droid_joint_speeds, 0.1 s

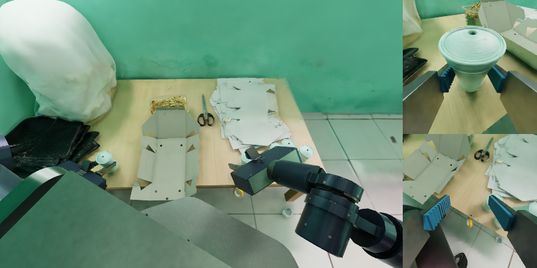R joints 147 -98 11 95 35 -74 -144, 445 54 161, 33 54 -77, 85 -52 0, 60. L joints -47 -128 37 -138 -73 61 79, 270 490 60, 86 4 -51, 4 -100 -1, 42. Torso joints 113. Base. Head 28 55. Camera 145 37 700, 51 26 -82, 46 -89 0

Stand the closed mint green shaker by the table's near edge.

[0.00, 0.00, 0.00, 0.00, 0.00, 0.00, 0.00, 0.34, 0.06, 0.00, 0.07, 0.01, 0.00, -0.06, 0.01, 1.00, 0.000, 0.000, 0.000, 0.00, 0.00, 0.00]
